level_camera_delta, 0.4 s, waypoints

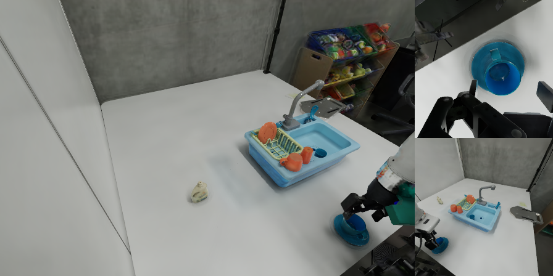R 460 566 295, -2 100 -1, -100 -2 4, 84. Camera 640, 1 66 75, 100 -2 0

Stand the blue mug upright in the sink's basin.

R502535500500500499499
